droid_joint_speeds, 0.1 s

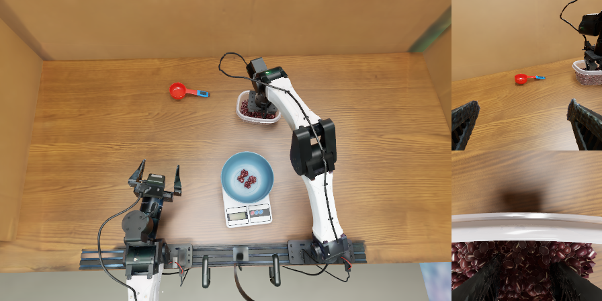R joints 19 143 126 -66 5 29, 499 -98 37, 16 -4 -99, -17 -99 1, 44. L joints 1 1 1 -3 9 9, 242 223 185, 99 -15 -7, -15 -98 -15, 91. Camera 29 36 903, 34 0 -94, -3 -100 -1

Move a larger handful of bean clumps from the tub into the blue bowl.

[0.01, 0.04, 0.13, -0.08, 0.01, 0.00, 0.61, 0.00, 0.00, 0.00, 0.00, 0.00, 0.00, 0.00]
